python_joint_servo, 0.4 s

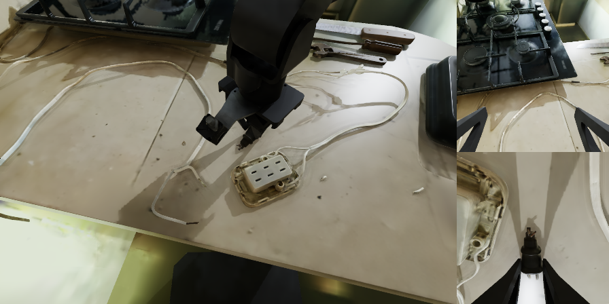R joints -112 12 120 -108 -73 41 49, 430 -18 23, 2 0 -100, 69 73 2, 24. L joints 62 -54 -22 124 70 28 -88, 538 263 266, 76 -32 -57, -38 -92 0, 99. Torso joints 13. Base. Camera 216 24 304, 51 1 -86, 0 -100 -1
right.servo_j([-1.948, 0.207, 2.096, -1.884, -1.277, 0.717, 0.852])
right.gripper.move(0.024)
left.servo_j([1.090, -0.951, -0.392, 2.159, 1.214, 0.493, -1.541])
left.gripper.move(0.099)
torso.move(0.013)
base.move(0.000, 0.000, 0.000)

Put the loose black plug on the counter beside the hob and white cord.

right.servo_j([-1.945, 0.208, 2.093, -1.884, -1.280, 0.722, 0.850])
right.gripper.move(0.001)
